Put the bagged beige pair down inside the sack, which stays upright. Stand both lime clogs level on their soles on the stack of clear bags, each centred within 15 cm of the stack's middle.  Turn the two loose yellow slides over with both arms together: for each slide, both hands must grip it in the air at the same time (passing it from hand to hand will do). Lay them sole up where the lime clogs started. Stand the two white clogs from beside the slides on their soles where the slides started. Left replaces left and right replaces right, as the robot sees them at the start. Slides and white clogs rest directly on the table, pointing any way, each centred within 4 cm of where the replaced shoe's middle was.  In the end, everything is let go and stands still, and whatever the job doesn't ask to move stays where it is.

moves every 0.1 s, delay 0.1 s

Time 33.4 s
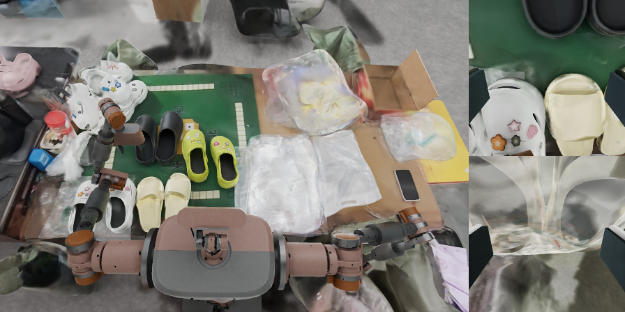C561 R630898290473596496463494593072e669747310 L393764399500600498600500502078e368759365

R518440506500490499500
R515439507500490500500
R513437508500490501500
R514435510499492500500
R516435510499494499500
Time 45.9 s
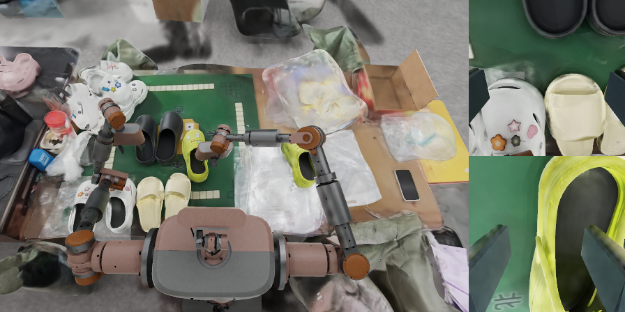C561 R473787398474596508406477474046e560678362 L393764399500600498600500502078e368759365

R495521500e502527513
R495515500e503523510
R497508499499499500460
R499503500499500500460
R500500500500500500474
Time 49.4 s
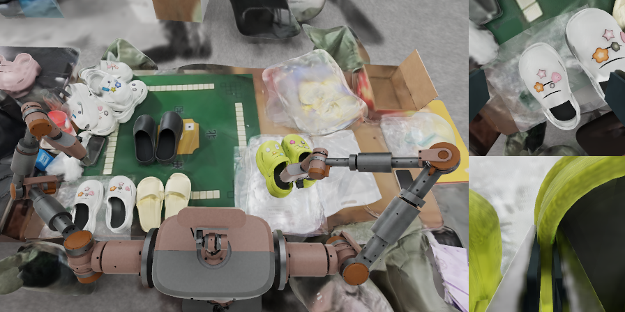C561 R563780373485598510404488474005e636661334 L353742376500600500591500458078e318731339

R500506500500500500525e493495502
R500502500500500500525e493493500 Le496494495
R501501500500500500511 Le496494495
hold
hold
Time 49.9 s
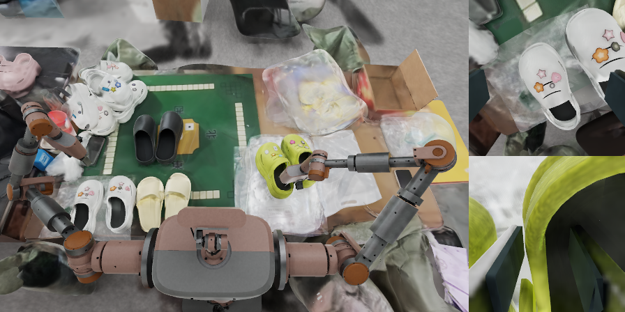C561 R563782373484598510404487474029e634660335 L353742376500600500591500458078e317730338

hold
L499501499e498499498
L497504497499501499500e496502494
L495508494498503497500e493505489
L492512491498504496500e490508483
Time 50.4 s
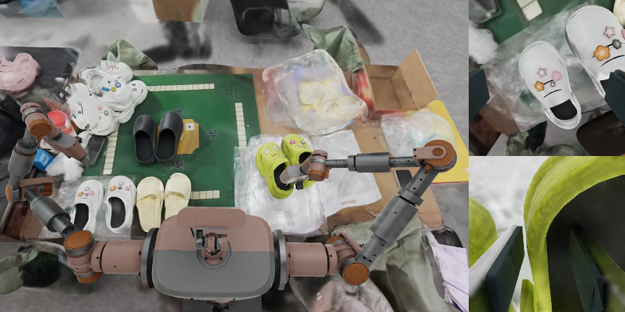C561 R563782373484598510404487474029e634660335 L352743375501600499590499456078e316730336

L489514488498504495500e487509477
L487516484498504494500e485508471
L485516481498505494500e484506466
L483515479498507495500e483503463
L483513478498508495500e483498460
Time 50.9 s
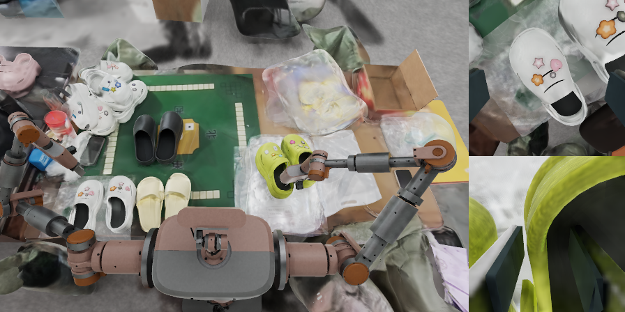C561 R563782373484598510404487474029e634660335 L346751367512599494583487446078e308733321

L483510478499509496500e484492458
L484506478500510497500e485486458
L486502479501512499500e487479460
L489498481501515500500e490472464
L494495484501518502500e493466470
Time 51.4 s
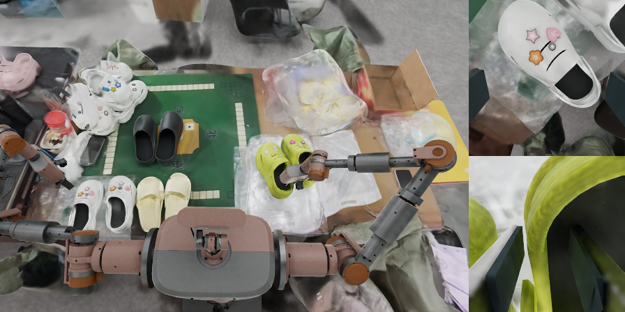C561 R563782373484598510404487474029e634660335 L339754358516598492569483430078e302728304

L500492489502520503500e496460478
L506491493501523503500e499457486
L514492498500527503500e503454496
L522495502499530503500e507454507
L531498504498532502500e510457517
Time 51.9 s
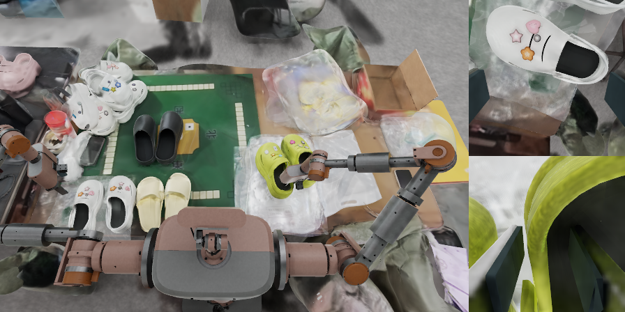C561 R563782373484598510404487474029e634660335 L342750354509599489532487406078e301709297

L539503505497534501500e513461527
L546508504495537499500e516467535
L552513501494538496500e519474541
L557517497493538494500e520482545
L559520491492537492500e522489548
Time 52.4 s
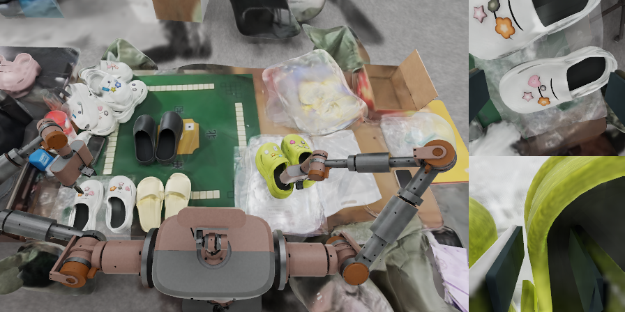C561 R563782373484598510404487474029e634660335 L367754355502598479461481410078e310692313

L560521486491536490500e523497549
L559521481490534489500e524504548
L557520476490532487500e524509546
L553518472490529486500e523513541
L547515471491526487500e521516537
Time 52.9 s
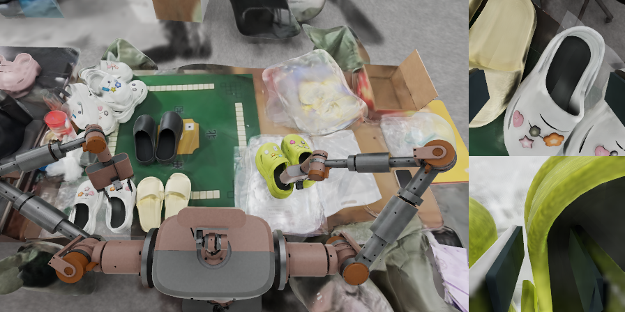C561 R563782373484598510404487474029e634660335 L396764345505592461414485452078e321693335

L541512471492522487500e520518532
L535508474492518488500e517517526
L527505478493514490500e515515521
L519503483495510493500e511511515
L512502490497506496500e507506509
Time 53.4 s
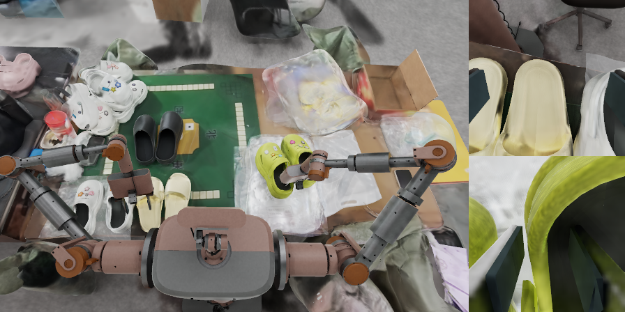C561 R563782373484598510404487474029e634660335 L411767334508586449402497480078e328700347

L505501496499503499500e504502504
L502501499
hold
hold
hold
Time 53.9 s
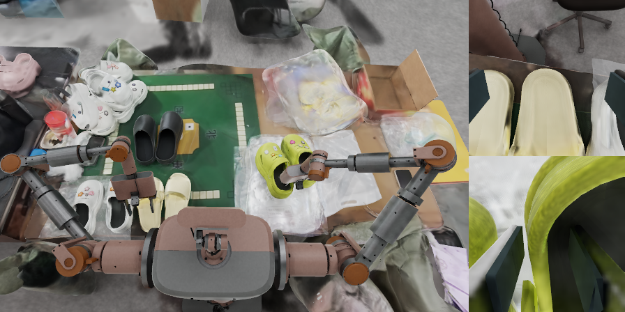C561 R563782373484598510404487474029e635660334 L413768332508585447401499485078e329703349

hold
R501487498 L501514492499499499500
R503475496 L502528484497499499500
R502458495 L503546474495500499500
R500446495e506480464 L504558468493500499500
R485439501e492476472 L502554473494500500500e498567501
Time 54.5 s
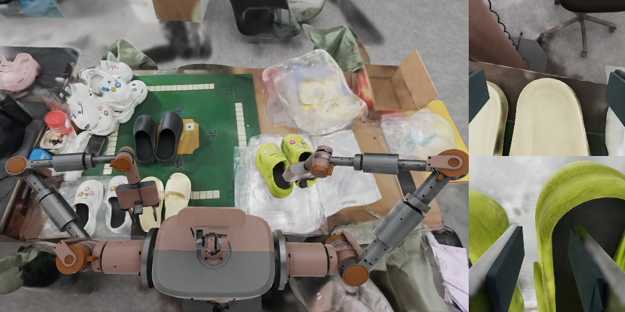C561 R565768370485598509404488474029e636656327 L415785324509582443401500484078e329712350

R472438507 L502546482496500500500e499558497
R457443512500502508508 L502532492
R449450515498503515508 L500521496
R443458520497504522512 L500510499
R439465522496505528509e504513516 L500503499
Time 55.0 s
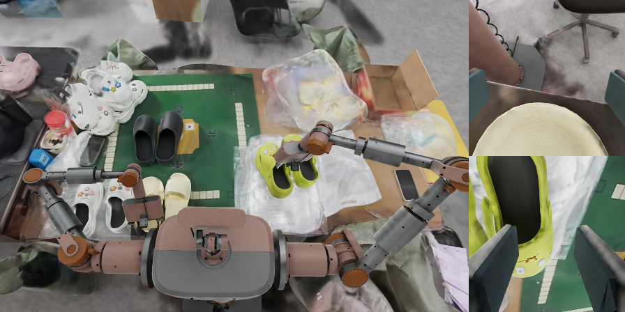C561 R543741377467594509407470479043e634653325 L415799319509580440401499484078e328730349

R438468522495505531512e506518520 Le499511497
R439470523494506531510 Le499513497
R438470523494506532513
R438471523494505532510
R442472521494505531511
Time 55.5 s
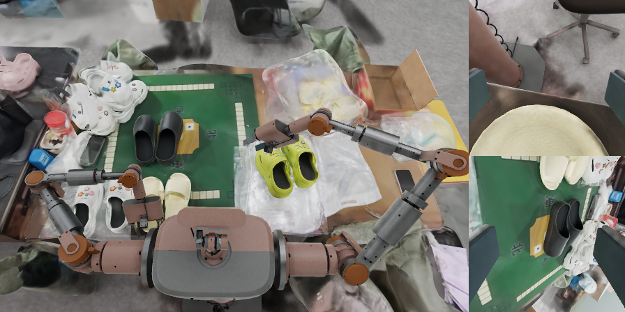C561 R514726387426567507433427490064e636663335 L415800319509580440401499484078e328733348

R444473520494505529508
R456480516495504523507e491529528 Le499513496
R467485512496503517505 Le500514496
R483493505497502508500
R495499501
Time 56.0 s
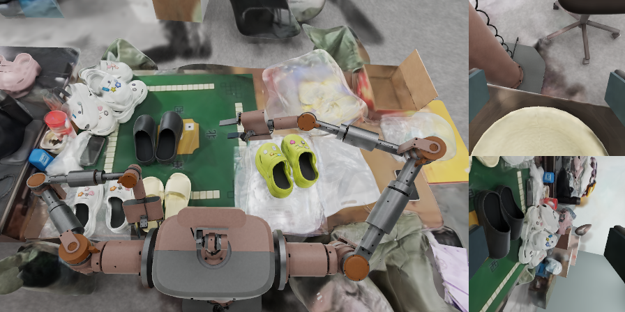C561 R492716396406532510467405500077e634677349 L415800318509580440401499484078e328736348

hold
hold
L499501506
L499502512
L498502517503500500500
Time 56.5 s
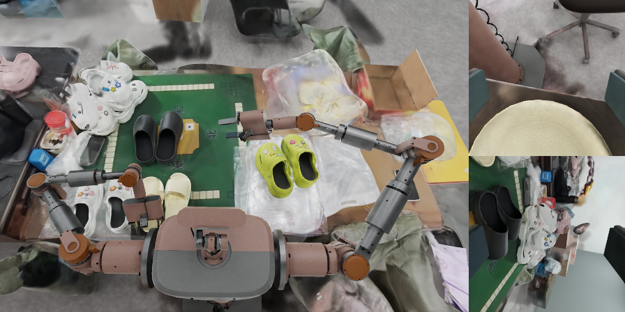C561 R491715396406532510468405500077e633678350 L415800321509580440401500484078e328736348

L498501519506500501500
L498500515506500501500e500504499
L498500510505500501500e500507498
L499501504
hold
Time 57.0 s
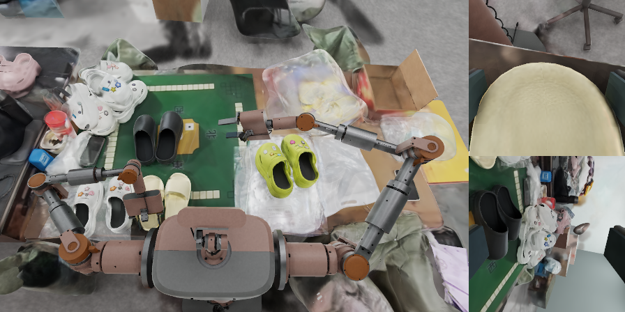C561 R491715396406532510468405500077e633678350 L414800327508584447401499484078e329737348

L500500500501500500479
L500500500500500500479
L500500500500500500488e501509498
L500500500500500500488e500509498
L501500500500500500488
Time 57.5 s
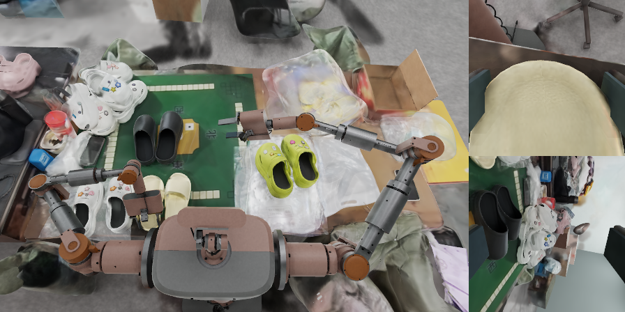C561 R491715396406532510468405500077e633678350 L414801327508585447401499484071e329738348

hold
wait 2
L500489500
L500477501
L500462503
L500452504
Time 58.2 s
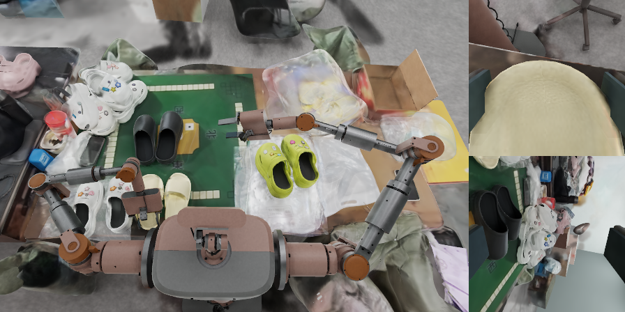C561 R491715396406532510468405500077e633678350 L414794327508584447401499484071e329736349

L505448508502504498490
L509448512502507496490e514479516
L515449519503511494490e523480522
L520451523504514493490
L525454527505518492490
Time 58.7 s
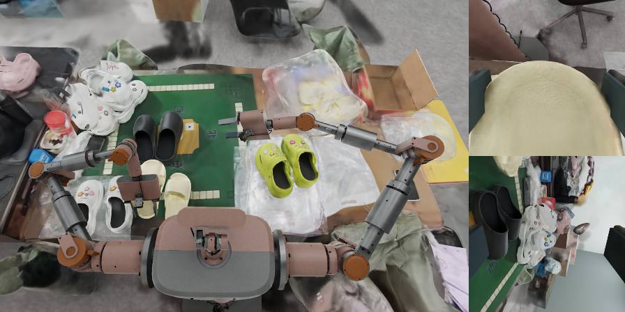C561 R491715396406532510468405500077e633678350 L419766334506586449400507499071e338723357

L528456530505520491490
L529457531505520491490
L530457531505520490490
L529459529505520491490
L527461528505519491490
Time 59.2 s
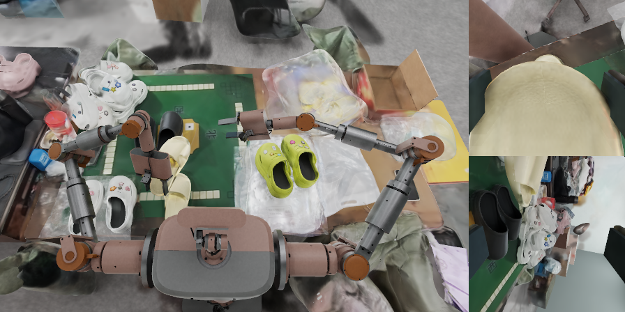C561 R491715396406532510468405500077e633678350 L432747348503589454408521533071e355712368

L521469522504514493490
L516477516503509495490
L509488508501505498490
L503496502
hold
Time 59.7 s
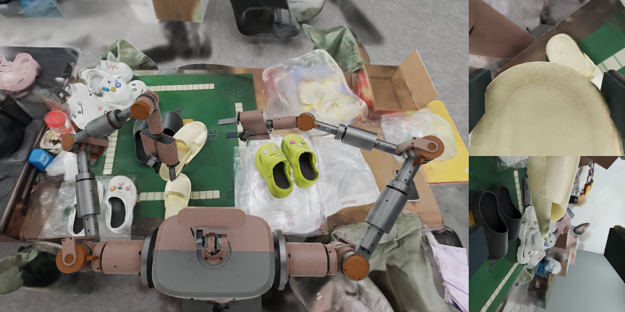C561 R491715396406532510468405500077e632678351 L440735357503591458418527551071e367705371

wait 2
R488502501
R476504503
R462508504501499499500
R454510504
R455512503
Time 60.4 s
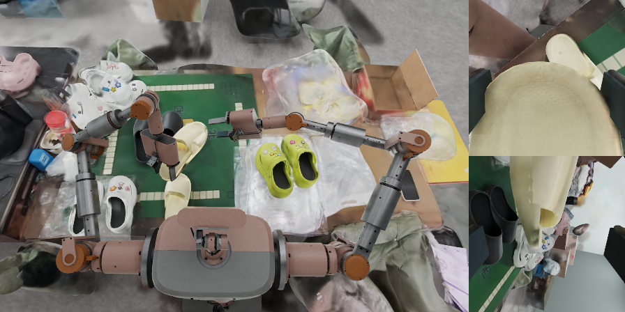C561 R480716398406531510468405499077e624677355 L440735357503591458418527551071e367705371

R459514503
R469512502
R477509500
R488505500500500500460
R495502500500500500460
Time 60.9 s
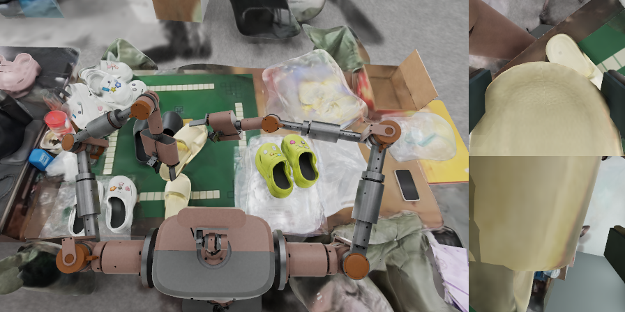C561 R464721399406532509468405499068e609677361 L440735357503591458418527551070e367705371

R499501500500500500460
R500500501500500500460
R500499501500500500460
R500499501500500500460
R500499501500500500460
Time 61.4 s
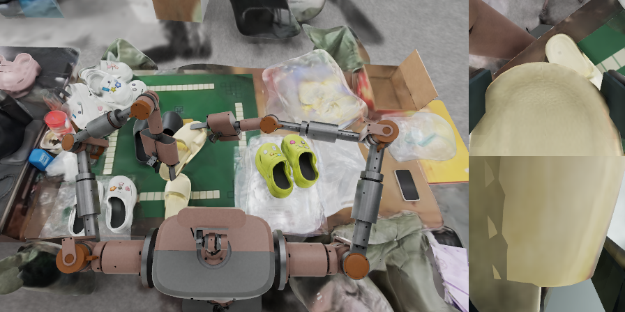C561 R464723399406533509467406498045e608677362 L440735357503591458418526551070e367705371

hold
L500500501500500500514
L500499501501500500509
L496489500
L492478500
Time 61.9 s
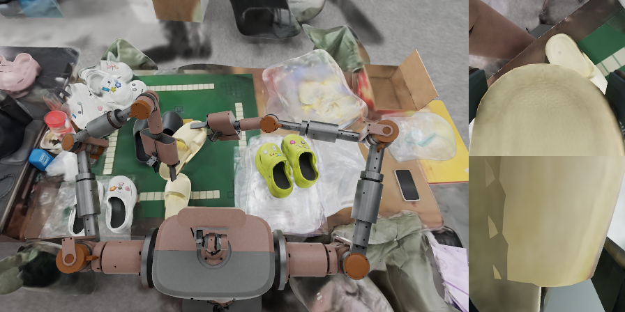C561 R464722399406532509467405498045e607676361 L439734357503591458419526552078e366703371

R500498498508496495490 L485480490501488506500
R500496498516493490490 L480488481501475512500
R499491497525488484490 L480502476502472514500
R499488497531484480490 L483513475503472514500
R499485498534483479490 L491524478503479511500
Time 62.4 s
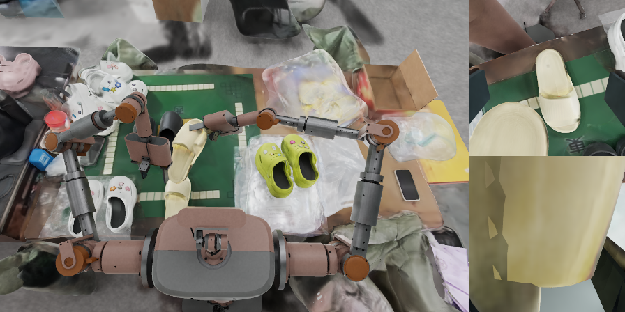C561 R464721398412546507454417469045e603669358 L432729349502592461403511520078e359696367

R499485498534484479490 L497529483503485508500
R499488498534482479490 L503533488502491505500
R499491498535480480490 L506534491502496502500
R498500499534476483490e481487490 L509535493
R499508499533472484490e486497498 L510534493502500500500
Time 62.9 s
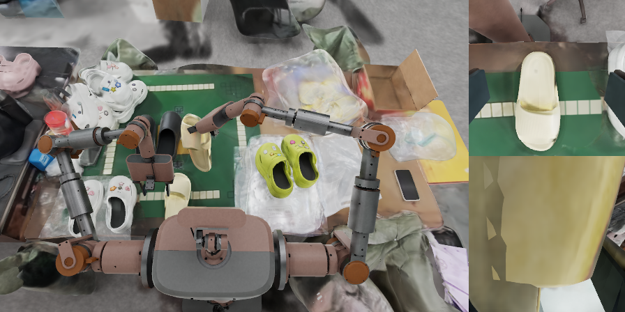C561 R464715398430569516455474415045e591656350 L433745342500594465400500500078e355698365

R500511500532470485490 L510534494e506511505
R500512500532470485490 L510535494502501501500
R497524498532470487490 L510534494
R494536496532469487490 L510532494502500500500
R491554495528471489490 L507524496
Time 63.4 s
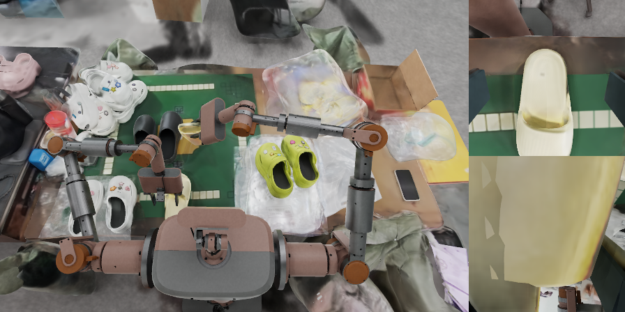C561 R463722398438574524509538408045e586657352 L438762339500595468400500500078e358704368

R488566495525473492490 L505518497
R488573494524473492490 L503509499
R488573494524473491490 L501503499
R489571494523475493490 Le502507502
R490570494522477494490 Le503508502
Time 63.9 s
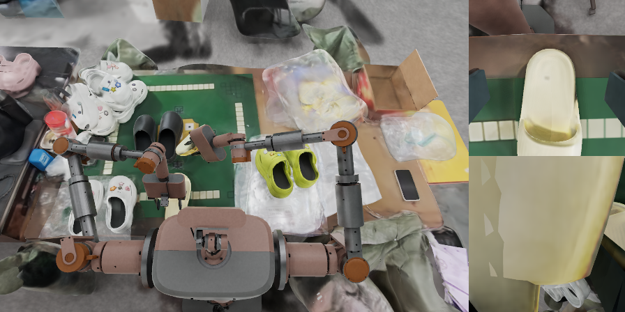C561 R456754396435571528553568449045e578667359 L440768337500595468400500500078e360708369

R495565495517485498490
R498559497510493504490e527596547
R499545499504498505490
R500536498501500504490
R500523499e511543510
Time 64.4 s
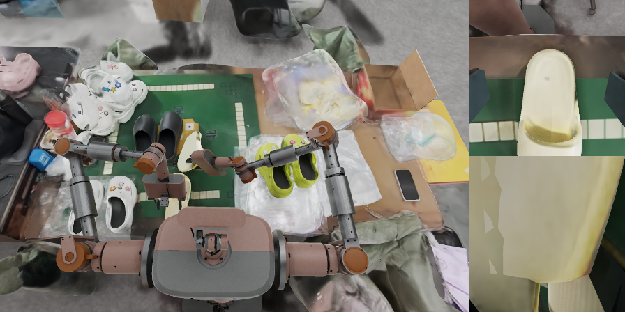C561 R453784394429564530559577476045e579698373 L440768337500595468400500500078e360710370

R501515499e507529505
R500506501499501501534 Le503508502
R500503501500501500534 Le503509502
R500501500500500500525
hold
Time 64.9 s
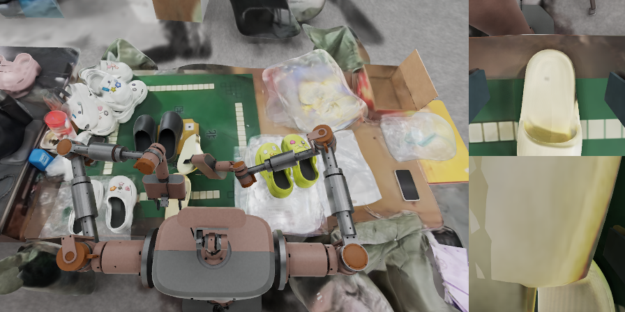C561 R453788394429563531558578475078e582707375 L440768337500595468400500501078e360711370

hold
hold
hold
hold
hold
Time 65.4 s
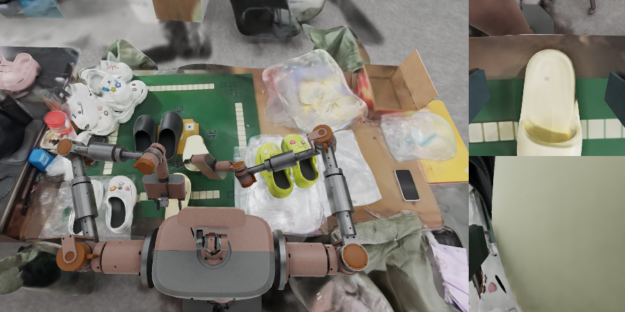C561 R453788394429563530558578475078e582707375 L440768337500595468400500501078e360712370

hold
R507495497 L499511494499501500500
R514489494 L498522488
R524478490 L497536480496501500500
R532468487 L497545474494501500500
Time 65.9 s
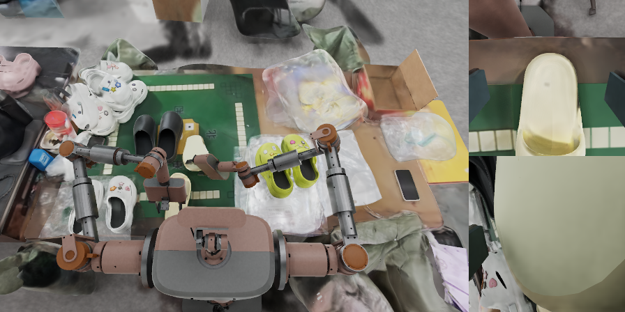C561 R458784391428563530558578475078e586701373 L440776333500594467400500502078e360718370

R532457491499504497500 L496549473494501501500
R529451495497508494500 L496548474494501501500
R518455500497511492500 L497540483496501500500e499540494
R509464504496513490500e479442472 L498533491e498535493
R502480503498508494500e486472485 L499523496
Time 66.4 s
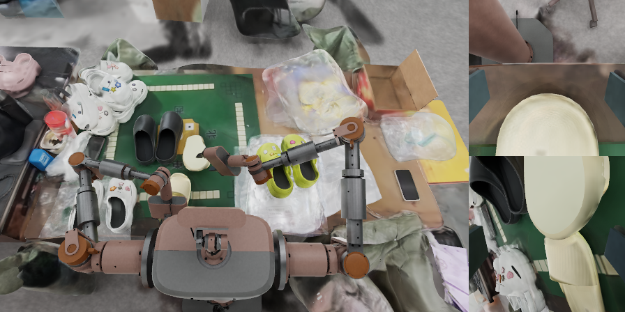C561 R471764390442573536562569461078e590677365 L438798324499592460400500503078e359734369

R498491500 L500516498
R500500500 L500508499
L500503500
hold
hold
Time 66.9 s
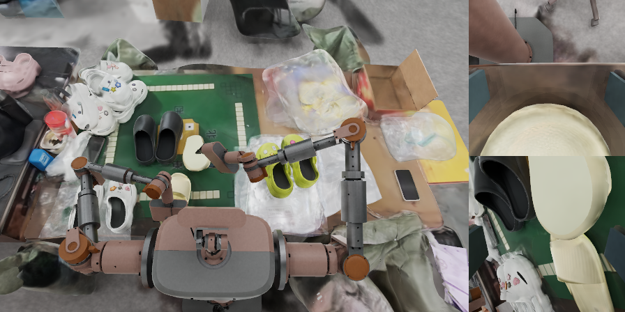C561 R470761390443573538561569460078e588672362 L438802323499591460400500503078e359739367

R503495500493507505500 L500501506
R506491501486514510500 L500502511
R509485502477522515500 L500502516503499500500
R511481502471527519500 L500501519507499500500
R511478503470529521500 L500500515508500500500
R512479503470530521500 L500500511506500500500e503506500
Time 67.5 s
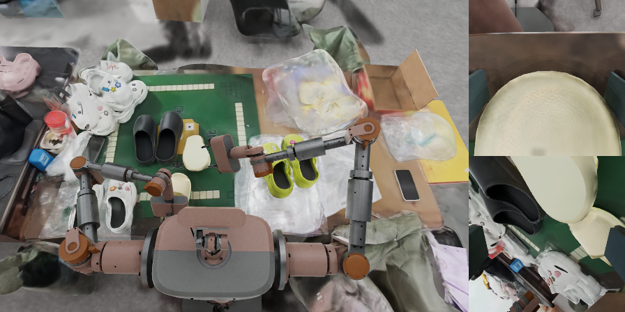C561 R475754391437571532516552416078e600677364 L439802331500594466400500502078e358739367

R512479502470529520500 L500500505503500500500e502511498
R512479503470529520500e529511497
R512480503471528520500e527509496 L501501500500500500480
R512481502474526519500 L500501500500500500480
R509485502480521514500 L500500500500500500490
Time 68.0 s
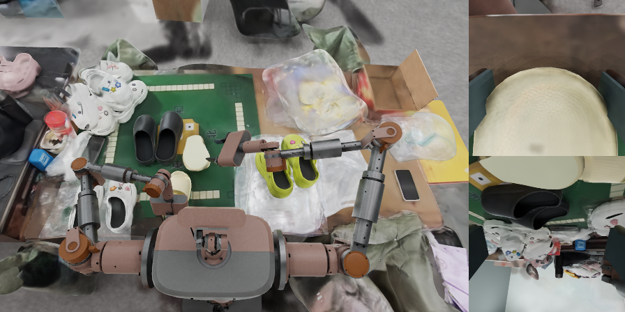C561 R481744391429563531456495410078e614684363 L438802331499595469400500503064e359741367

R506488502486515510500 L500500500500500500494e502510498
R503494501493507505500 L500500500500500500495e502510498
R501498500
hold
hold
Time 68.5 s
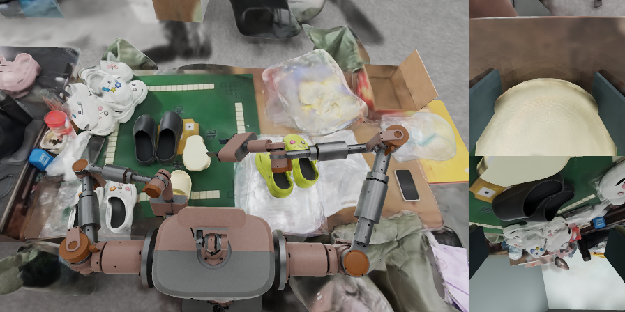C561 R482741392427560533446480418078e618687363 L438803331499595469400500503059e359742367

hold
L500489503
L500478506
L501461509
L501450511
